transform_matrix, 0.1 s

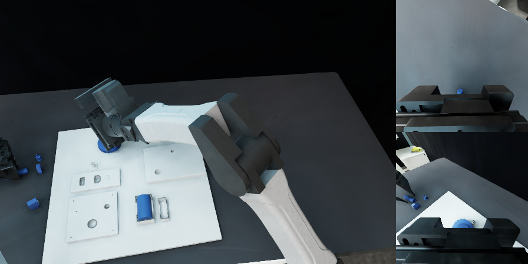R 459 149 39, 59 52 -62, 66 -75 0, 30. L 408 384 18, -4 11 -99, 94 34 0, 33. Camera -115 0 707, 64 -10 -76, -15 -99 0
right matrix: 0.468 0.660 0.588 0.459 0.407 -0.752 0.519 0.149 0.785 -0.004 -0.620 0.039; gripper: 0.030
left matrix: -0.336 0.941 -0.035 0.408 0.935 0.337 0.113 0.384 0.118 0.005 -0.993 0.018; gripper: 0.033

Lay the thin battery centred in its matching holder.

right matrix: 0.467 0.660 0.589 0.460 0.406 -0.752 0.520 0.149 0.786 -0.004 -0.619 0.038; gripper: 0.000
left matrix: -0.333 0.942 -0.037 0.407 0.936 0.335 0.106 0.383 0.112 0.001 -0.994 0.018; gripper: 0.031
